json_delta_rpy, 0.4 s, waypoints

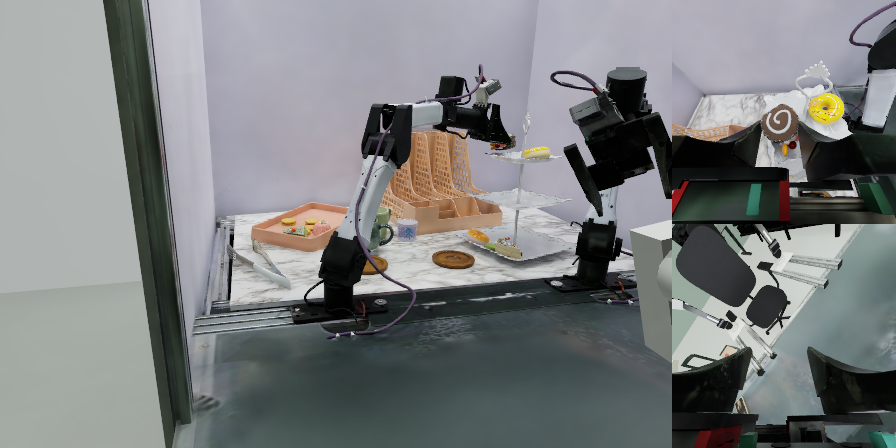R -282 -91 297, -76 56 -34, 65 61 -45, 88. L 319 -228 308, -6 -99 -16, -100 6 1, 55. Camera -875 492 478, 93 -19 -30, -20 -98 0

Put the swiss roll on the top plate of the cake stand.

{"right": {"position": {"x": 0.3, "y": 0.1, "z": 0.0}}, "left": {"position": {"x": -5.1, "y": -9.0, "z": -5.5}, "rotation": {"roll": -0.3, "pitch": -0.3, "yaw": -0.2}, "grip": 0.60}}
